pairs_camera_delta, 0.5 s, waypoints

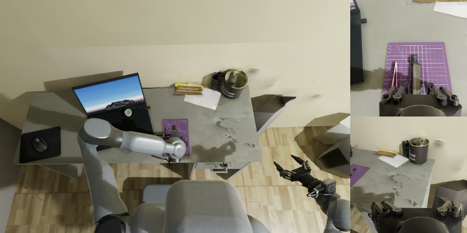R 485 192 1016, -29 -44 85, 94 -31 15, 89. L 2 115 1289, -1 -13 99, 100 -2 0, 35. Camera 1242, -1 -41 -91

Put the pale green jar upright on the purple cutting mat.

L: position x=-36 y=-27 z=-60 rotation rx=+0.0 ry=-0.2 rz=+0.3 grip=+29
